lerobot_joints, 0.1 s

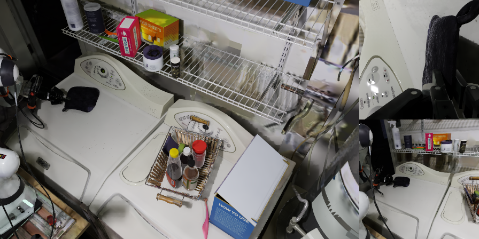R joints 29 38 21 -113 -77 93 63, 509 230 47, 52 -76 -38, -21 32 -92, 15. Camera -51 -902 1210, 52 36 -77, 57 -82 0
{"j1.pos": 28.8, "j2.pos": 37.7, "j3.pos": 20.8, "j4.pos": -113.0, "j5.pos": -77.2, "j6.pos": 93.1, "j7.pos": 63.1, "grip.pos": 17}

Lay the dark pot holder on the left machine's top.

{"j1.pos": 30.0, "j2.pos": 37.9, "j3.pos": 22.3, "j4.pos": -111.8, "j5.pos": -75.5, "j6.pos": 90.8, "j7.pos": 62.6, "grip.pos": 63}
